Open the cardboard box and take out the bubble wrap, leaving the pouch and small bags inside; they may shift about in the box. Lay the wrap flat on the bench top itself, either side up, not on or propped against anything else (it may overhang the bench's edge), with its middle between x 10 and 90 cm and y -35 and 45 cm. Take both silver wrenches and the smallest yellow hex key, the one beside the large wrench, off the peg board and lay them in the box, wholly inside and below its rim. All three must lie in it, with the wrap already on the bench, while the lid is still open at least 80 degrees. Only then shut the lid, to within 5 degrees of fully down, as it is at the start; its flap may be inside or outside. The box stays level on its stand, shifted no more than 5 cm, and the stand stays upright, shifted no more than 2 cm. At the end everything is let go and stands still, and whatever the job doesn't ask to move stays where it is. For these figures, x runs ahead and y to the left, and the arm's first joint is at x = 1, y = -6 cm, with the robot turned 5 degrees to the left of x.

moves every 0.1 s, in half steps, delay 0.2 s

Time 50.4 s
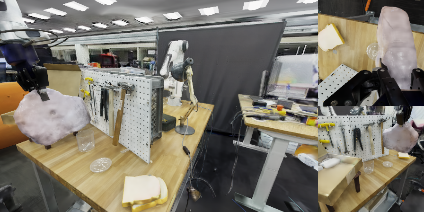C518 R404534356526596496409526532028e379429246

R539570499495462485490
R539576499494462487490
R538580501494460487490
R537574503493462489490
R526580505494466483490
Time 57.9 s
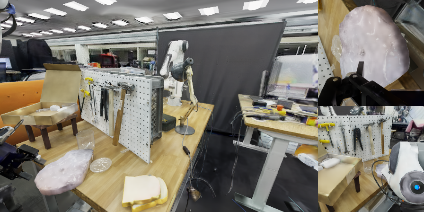C518 R384609357573567512433574490088e384456333

hold
hold
hold
hold
hold
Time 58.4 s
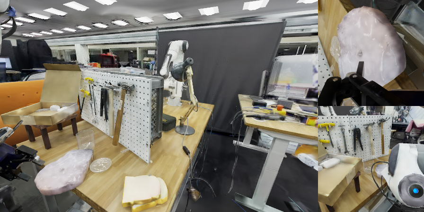C518 R383610356573567511434574490088e383457334

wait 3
R496478500
R494458500
R489414502498496499500
R488374504496492499500
R499354515489478496494
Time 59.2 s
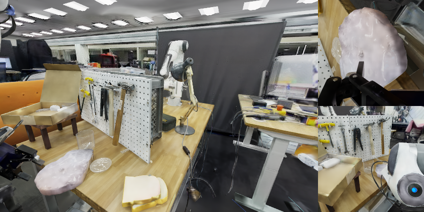C518 R382607357574567509434574491088e382453330

R517346523483464494494
R533360527477454492490
R539378527476452491495
R542392526473450492490
R537400526471450492494
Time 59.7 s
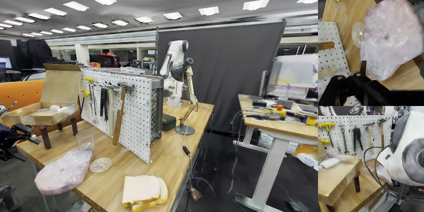C518 R380586362574566516439575475079e381440316

R536400528471448492489
R535400528474448490494
R535398528474446490490
R535398528474446488495
R535404532473448486492
